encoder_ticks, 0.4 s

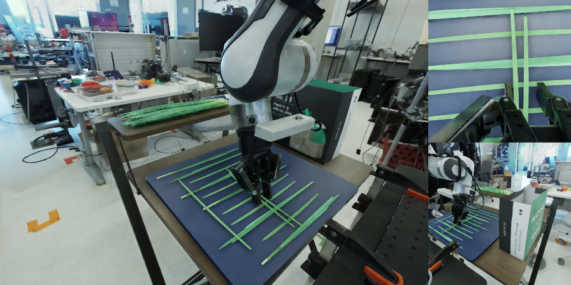R joints 12 46 -3 -107 8 132 5, 509 102 29, -37 2 -93, 3 100 2, 34. Camera 290 437 361, 68 -57 -46, -62 -78 4
2187,2572,2014,833,2144,3553,2104,34

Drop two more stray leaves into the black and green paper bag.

2189,2582,2009,847,2141,3545,2115,34
